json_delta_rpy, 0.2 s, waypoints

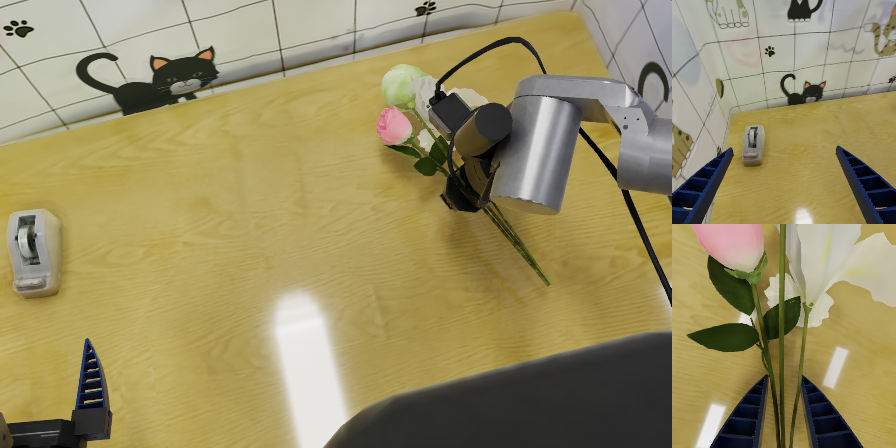R 433 -235 78, 29 -3 -96, 37 -92 14, 30. L 302 302 227, 96 -15 -25, -16 -99 0, 102. Camera 123 30 928, 33 -8 -94, -24 -97 0

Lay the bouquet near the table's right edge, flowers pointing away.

{"right": {"position": {"x": 12.2, "y": -42.7, "z": -3.6}, "rotation": {"roll": -0.5, "pitch": -0.1, "yaw": -9.9}, "grip": 0.00}}
